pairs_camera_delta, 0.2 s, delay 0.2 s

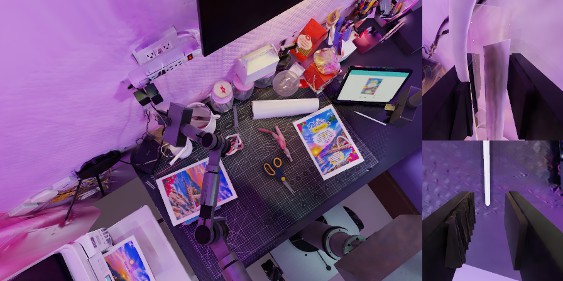R 790 -101 1113, 15 25 96, 43 -89 17, 25. L -197 -96 979, -64 -33 69, 23 -94 -24, 21. Camera 1151, -1 -19 -98

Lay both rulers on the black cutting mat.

R: position x=+0 y=+0 z=+0 grip=-1 | L: position x=+4 y=-5 z=-5 rotation rx=+1.8 ry=-7.4 rz=-2.0 grip=-21
